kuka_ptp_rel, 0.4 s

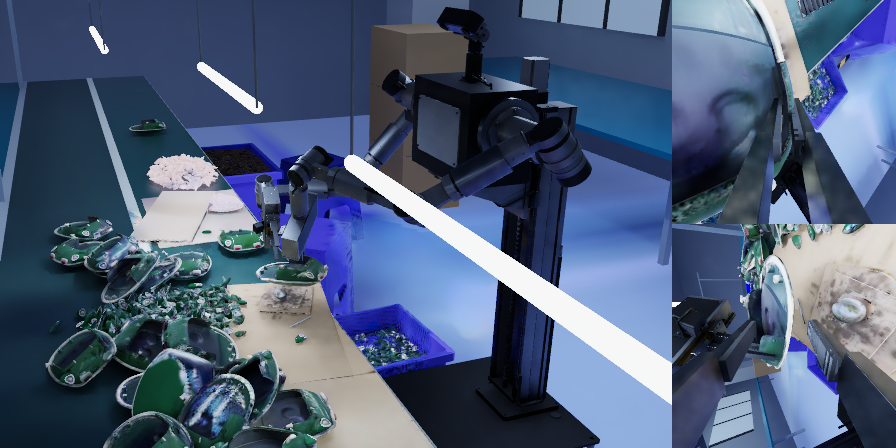R joints 126 -78 -79 -52 73 97 -3, 461 -178 127, 15 93 -34, -5 -34 -94, 43. L joints -141 -116 144 -48 -52 79 -20, 416 -101 126, -16 -47 -87, -55 -68 48, 7. Camera 947 1614 874, -32 -88 -34, -94 34 0

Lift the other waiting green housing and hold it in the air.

R: PTP_REL {A1 -0.08, A2 -1.28, A3 0.33, A4 3.25, A5 0.48, A6 -1.40, A7 -3.10}
R: GRIP(41.6)
L: PTP_REL {A1 0.01, A2 0.11, A3 0.09, A4 -0.09, A5 0.09, A6 0.10, A7 -0.15}
L: GRIP(0.0)
